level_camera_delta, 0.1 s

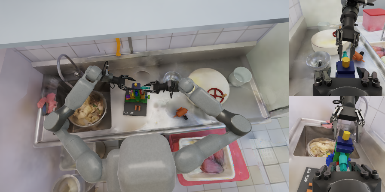R -14 997 417, -86 49 13, 3 -22 98, 33. L -84 962 428, 86 51 -3, -4 2 -100, 68. Camera 1285, -1 94 34, 100 2 0

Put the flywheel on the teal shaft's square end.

R523488498500500500501 L484490501500500500501
